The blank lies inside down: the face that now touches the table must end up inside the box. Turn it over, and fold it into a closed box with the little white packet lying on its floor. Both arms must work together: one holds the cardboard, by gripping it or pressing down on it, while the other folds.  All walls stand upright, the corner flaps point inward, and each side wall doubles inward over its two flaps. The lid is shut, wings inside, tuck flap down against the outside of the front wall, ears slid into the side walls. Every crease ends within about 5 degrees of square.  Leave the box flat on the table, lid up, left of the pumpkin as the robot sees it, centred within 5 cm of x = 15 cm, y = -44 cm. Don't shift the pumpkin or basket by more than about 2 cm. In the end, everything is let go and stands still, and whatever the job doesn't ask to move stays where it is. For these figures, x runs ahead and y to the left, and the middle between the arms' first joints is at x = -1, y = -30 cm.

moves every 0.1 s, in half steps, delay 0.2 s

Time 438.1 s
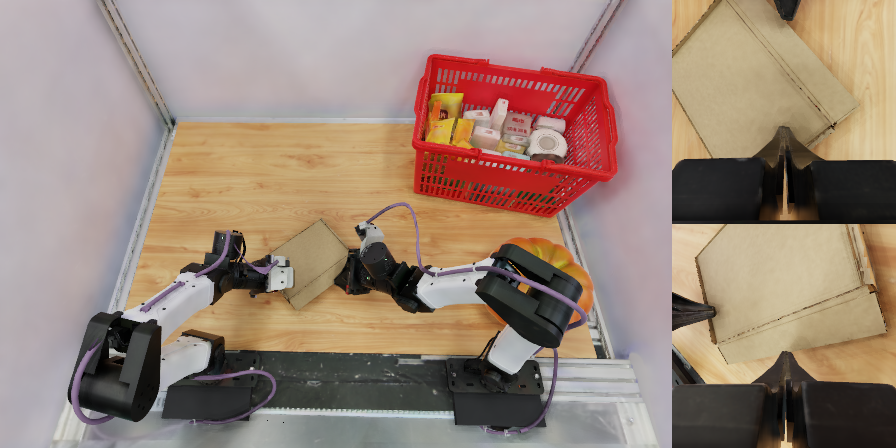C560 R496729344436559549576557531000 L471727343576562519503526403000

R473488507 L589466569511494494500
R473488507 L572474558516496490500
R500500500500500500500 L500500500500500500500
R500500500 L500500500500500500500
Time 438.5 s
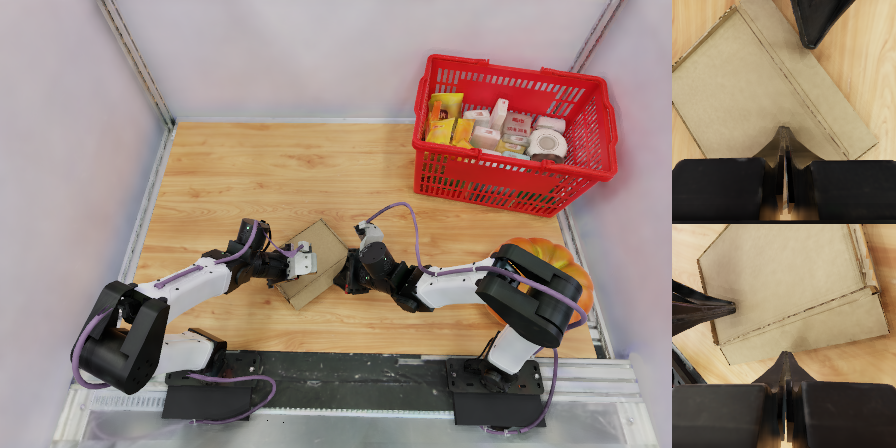C560 R495728344436559549576557531000 L477727347574565519506522403000

L494494502
R497500497
R497500497
R497498497
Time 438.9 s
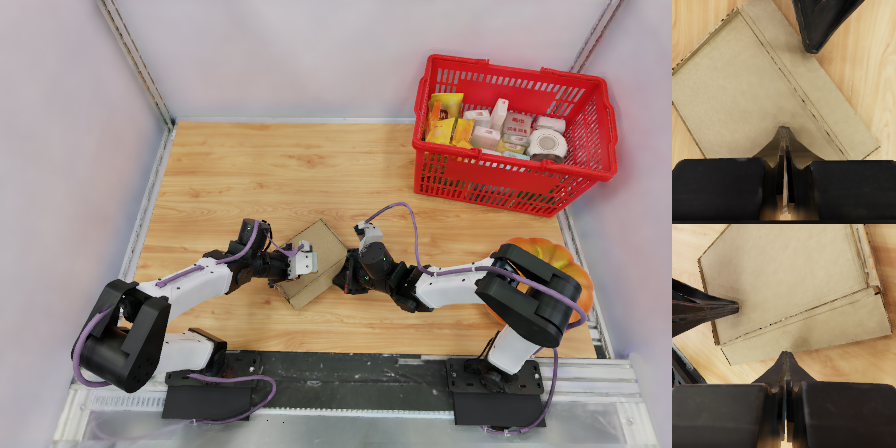C560 R495728344436559549576557531000 L478727348574565520507522403000

R497498497
R484490497501502502500 L499504498
R473482496501504504500 L499510498502502499500
R466484493503502503500 L497516492
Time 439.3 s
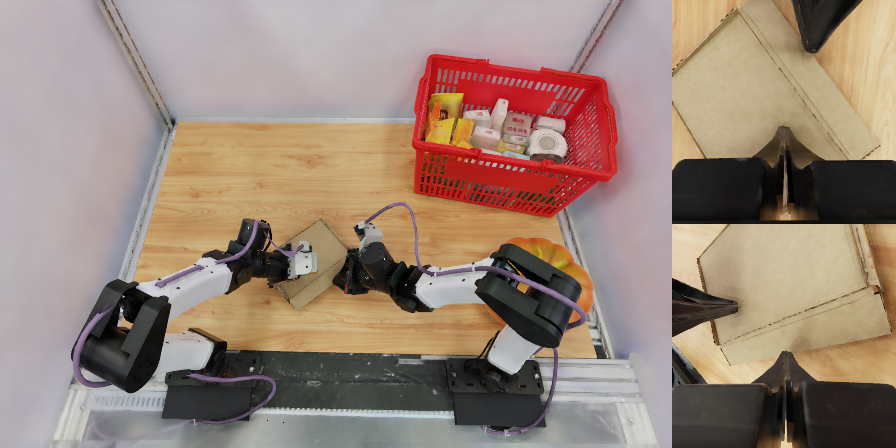C560 R495728344436559549576557531000 L478727348574565519506522403000

R459486491 L496520487500500500500
R462484500504500505500 L496520489
R471484508504502505500 L496520489
R479494513503504503500 L496518489495500504500
